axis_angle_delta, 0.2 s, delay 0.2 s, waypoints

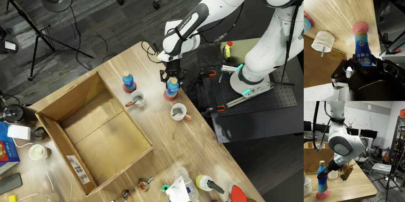R 403 -3 151, 6 68 -73, -99 12 2, 60. Camera 570 360 1233, -4 -27 -96, -99 14 0

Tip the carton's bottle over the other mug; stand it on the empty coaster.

position: -0.1 0.0 -0.4; rotation: 0.77 -0.52 0.36 0.6; gripper: 2.1
